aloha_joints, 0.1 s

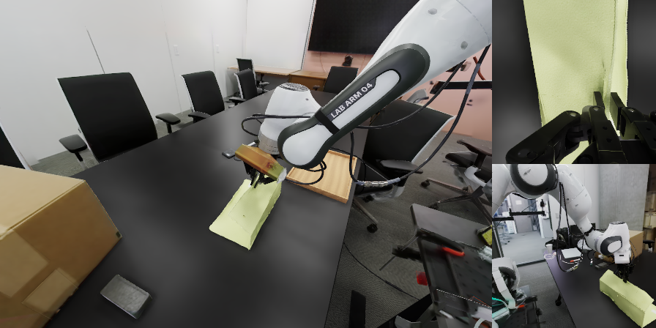R joints 1 40 0 -104 2 158 88, 710 10 155, 23 2 -97, 97 3 23, 8. Camera 492 440 574, 42 -70 -57, -85 -53 2
[0.012, 0.698, -0.001, -1.809, 0.029, 2.757, 1.539, 0.09]

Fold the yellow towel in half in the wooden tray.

[0.021, 0.847, -0.012, -1.611, 0.033, 2.725, 1.562, 0.00]
